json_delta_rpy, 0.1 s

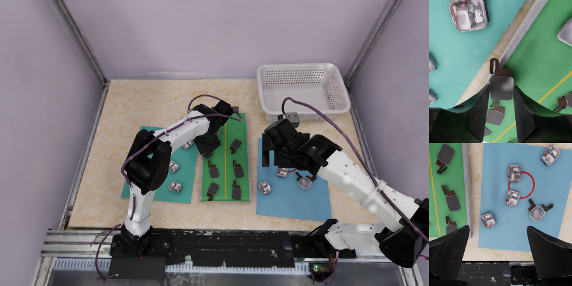R 238 -162 184, 59 -1 -80, 0 -100 1, 87. L 342 89 52, 26 22 -94, 49 -87 -6, 33. Camera -157 25 954, 51 3 -86, 1 -100 -3

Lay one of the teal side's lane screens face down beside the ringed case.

{"left": {"position": {"x": -12.4, "y": 27.2, "z": 1.0}, "rotation": {"roll": 0.0, "pitch": -0.2, "yaw": 6.9}, "grip": 0.21}}
